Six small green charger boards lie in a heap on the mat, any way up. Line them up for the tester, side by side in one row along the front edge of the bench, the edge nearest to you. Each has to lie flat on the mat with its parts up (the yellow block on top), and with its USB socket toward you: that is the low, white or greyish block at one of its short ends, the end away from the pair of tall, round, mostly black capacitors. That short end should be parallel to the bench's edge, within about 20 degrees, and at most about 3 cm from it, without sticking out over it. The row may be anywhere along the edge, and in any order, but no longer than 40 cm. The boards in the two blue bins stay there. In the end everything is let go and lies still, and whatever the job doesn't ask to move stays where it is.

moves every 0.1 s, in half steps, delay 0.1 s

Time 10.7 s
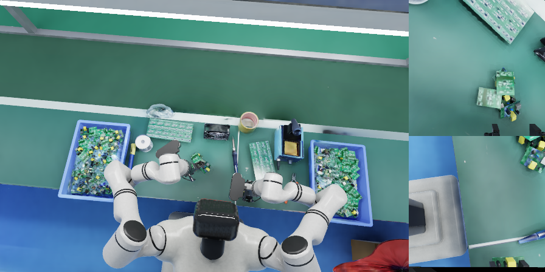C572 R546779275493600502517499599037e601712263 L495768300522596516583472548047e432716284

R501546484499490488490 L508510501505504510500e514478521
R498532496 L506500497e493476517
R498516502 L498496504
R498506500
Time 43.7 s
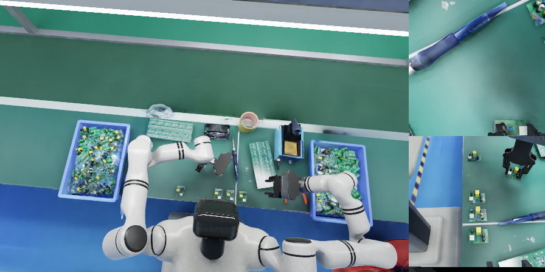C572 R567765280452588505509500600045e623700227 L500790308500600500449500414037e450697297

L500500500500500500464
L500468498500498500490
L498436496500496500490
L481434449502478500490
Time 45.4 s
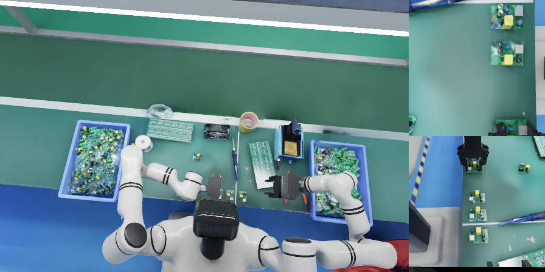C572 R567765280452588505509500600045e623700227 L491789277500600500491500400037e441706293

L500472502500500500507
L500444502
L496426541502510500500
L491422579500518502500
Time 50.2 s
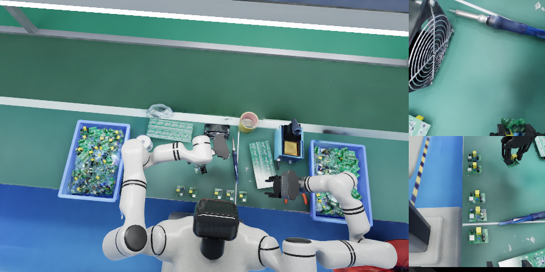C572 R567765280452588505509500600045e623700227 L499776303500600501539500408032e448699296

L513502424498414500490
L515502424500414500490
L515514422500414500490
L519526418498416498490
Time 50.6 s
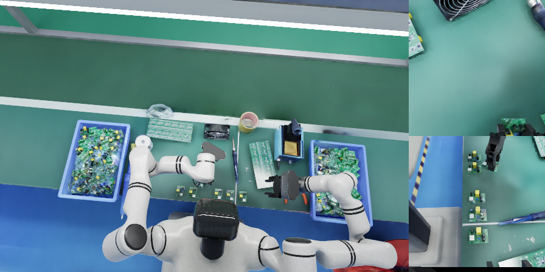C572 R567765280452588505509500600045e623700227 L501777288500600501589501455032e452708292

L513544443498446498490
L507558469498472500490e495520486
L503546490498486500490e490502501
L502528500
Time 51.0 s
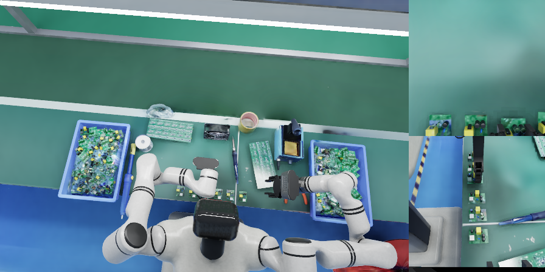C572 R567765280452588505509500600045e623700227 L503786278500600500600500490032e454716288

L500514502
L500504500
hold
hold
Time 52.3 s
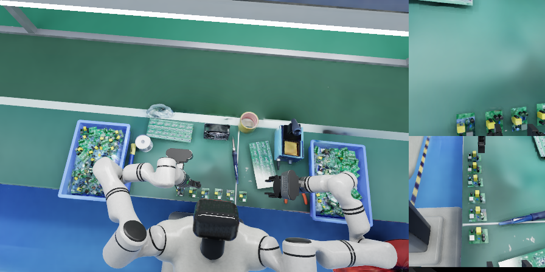C572 R567765280452588505509500600045e623700227 L486770284526596498596474487040e420709281

L340480529493490467500
L373486518492490479500
L412488508493492487500e476488438
L462492501495498492500e494502476
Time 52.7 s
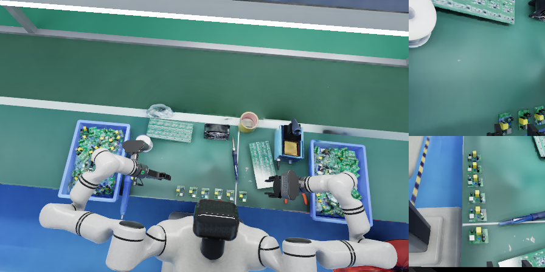C572 R567765280452588505509500600045e623700227 L458766290546589496588454490040e393704251

L490500497
L504498496
hold
hold
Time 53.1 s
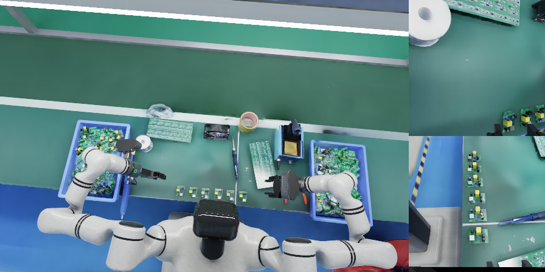C572 R567765280452588505509500600045e623700227 L455765291548588496587452492040e393704249

hold
hold
hold
hold
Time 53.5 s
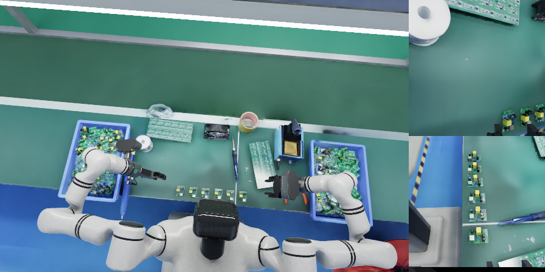C572 R567765280452588505509500600045e623700227 L455765290548588495587452492040e393704249

hold
hold
hold
hold
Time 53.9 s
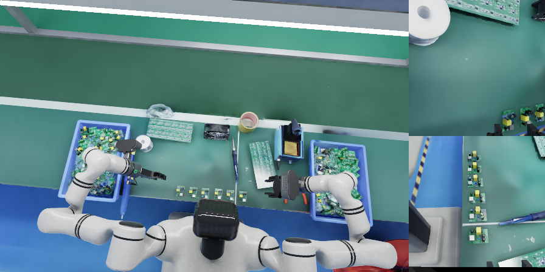C572 R567765280452588505509500600045e623700227 L455765290548588495587452492040e393704249

hold
hold
hold
hold
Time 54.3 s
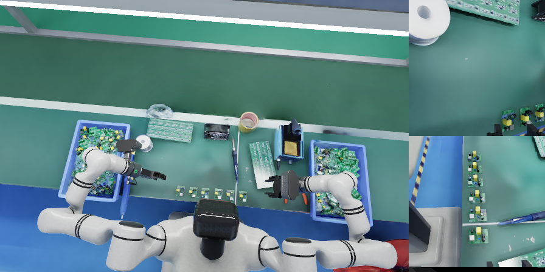C572 R567765280452588505509500600045e623700227 L455765290548588495587452492040e393704249

done
